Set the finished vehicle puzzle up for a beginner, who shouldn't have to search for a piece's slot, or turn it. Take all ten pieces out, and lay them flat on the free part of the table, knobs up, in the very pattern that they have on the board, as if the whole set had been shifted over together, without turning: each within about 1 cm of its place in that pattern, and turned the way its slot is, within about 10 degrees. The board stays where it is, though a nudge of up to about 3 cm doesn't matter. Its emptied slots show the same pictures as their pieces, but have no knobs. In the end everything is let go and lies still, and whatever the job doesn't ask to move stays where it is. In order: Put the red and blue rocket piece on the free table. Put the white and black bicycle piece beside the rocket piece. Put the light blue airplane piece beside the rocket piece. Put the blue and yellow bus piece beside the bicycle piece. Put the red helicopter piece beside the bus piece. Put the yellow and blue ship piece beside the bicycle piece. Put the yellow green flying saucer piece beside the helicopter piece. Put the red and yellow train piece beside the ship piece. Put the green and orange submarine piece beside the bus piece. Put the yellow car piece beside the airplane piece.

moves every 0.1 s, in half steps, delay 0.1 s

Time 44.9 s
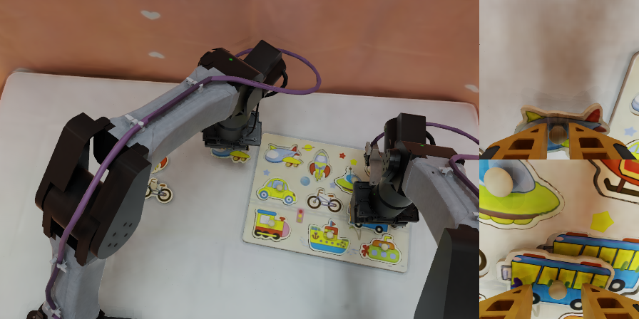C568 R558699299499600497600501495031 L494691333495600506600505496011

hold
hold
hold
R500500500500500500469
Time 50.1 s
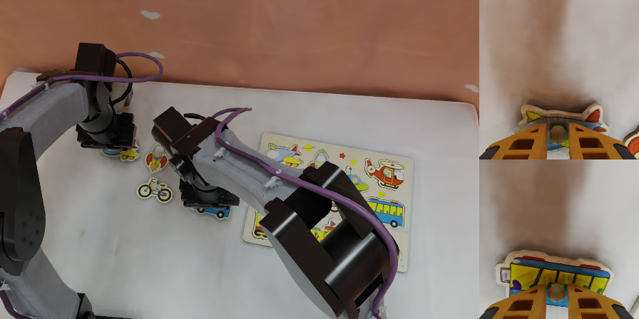C568 R486701307500600498600500495011 L440700337500599510600501494011

hold
hold
hold
hold
R498498500502500500521 L500500500500500500522
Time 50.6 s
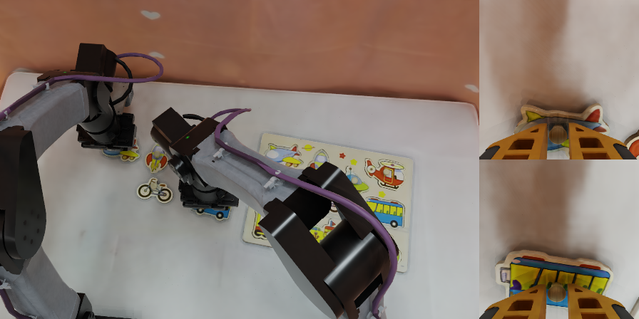C568 R486701306500600498600500494011 L440700337500599510600501494011

R498498500502500500521 L500498500500500500522
R500474500500500500516 L500498500500500500516
R500452502
R510432503 L500470500
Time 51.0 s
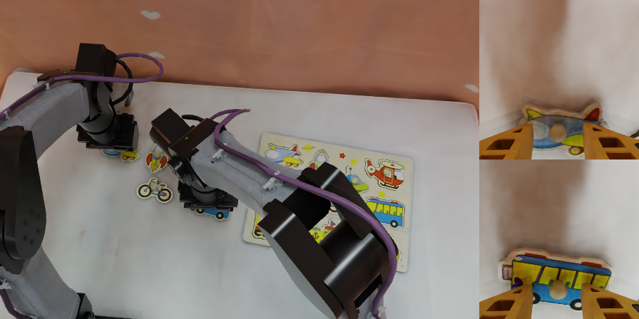C568 R485701306500600498600500494030 L440700337500599510600501494031

R522418505 L500442500
R546424506 L520424493
R564426507 L537410488
R579434514 L559418475502500500500
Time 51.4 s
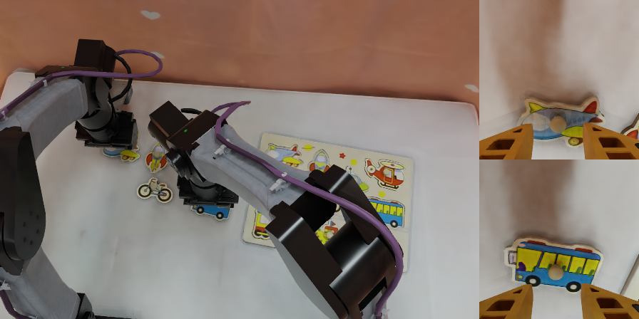C568 R487695307500600497600500494030 L440697337500600509600501494031

R587448512 L578432466
R592464501 L584452462
R590474499498496496500 L582460460498494500500
R588474500 L578466458500490500500
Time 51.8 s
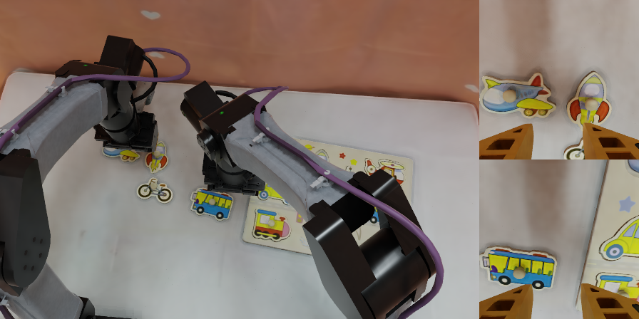C568 R498691311499600498600501491030 L453691332501600509599500489031

R586474502 L576470456500490502500
R586472504502494500500 L576470456500490502500
R586472506502494500500 L574472456500490502500
R582474506504494500500 L572472456500488504500
